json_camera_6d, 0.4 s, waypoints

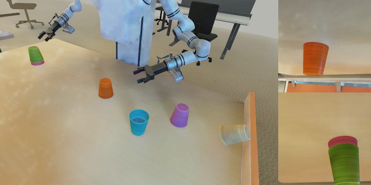R -610 -350 1046, -48 80 -37, 86 35 -38, 63. L -3 -75 750, -93 36 -4, 28 65 -70, 63. Camera 513, 8 -81 -58
{"right": {"position": [-0.610, -0.350, 1.046], "rotation": [0.173, 0.495, 0.852, 0.860, 0.346, -0.376], "gripper": 0.063}, "left": {"position": [-0.003, -0.075, 0.750], "rotation": [0.226, 0.668, 0.709, 0.281, 0.652, -0.704], "gripper": 0.063}}

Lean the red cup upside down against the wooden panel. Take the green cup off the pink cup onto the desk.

{"right": {"position": [-0.612, -0.345, 1.045], "rotation": [0.175, 0.495, 0.851, 0.860, 0.345, -0.377], "gripper": 0.064}, "left": {"position": [-0.066, -0.080, 0.784], "rotation": [0.252, 0.793, 0.554, -0.006, 0.574, -0.819], "gripper": 0.064}}
